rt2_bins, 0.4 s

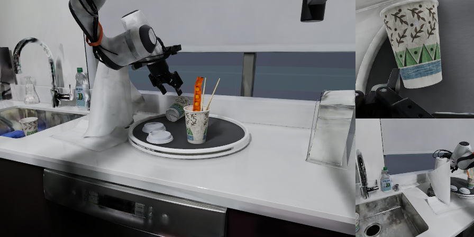R 800 -80 142, 49 -19 -85, -26 -96 7, 82. Camera -49 -541 310, 86 44 -27, 46 -89 0

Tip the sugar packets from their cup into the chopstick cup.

0 135 130 122 135 139 149 4
